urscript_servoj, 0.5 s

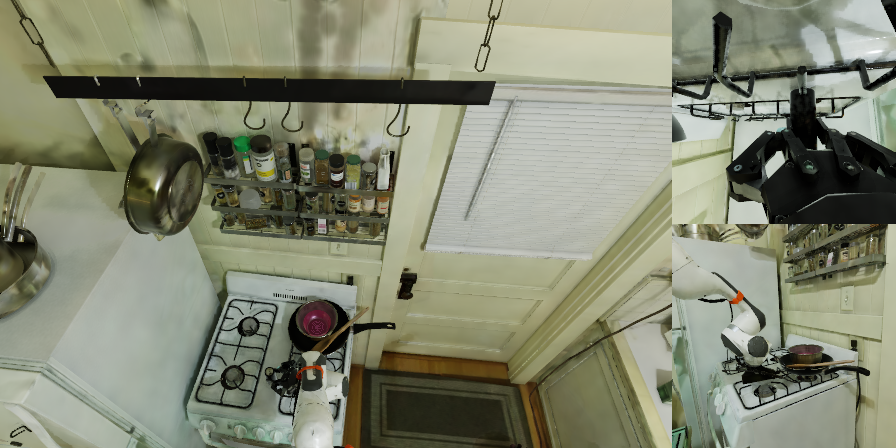R joints 38 -6 -24 -150 87 127 -138, 414 283 56, 10 87 -47, -99 11 0, 39. Camera -64 -77 1537, 66 14 -74, 22 -98 0
servoj([0.6699, -0.1017, -0.4146, -2.6137, 1.5142, 2.2128, -2.4162])
rq_move(141)

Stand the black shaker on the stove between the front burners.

servoj([0.6711, -0.1124, -0.4159, -2.6245, 1.5117, 2.2152, -2.4151])
rq_move(23)
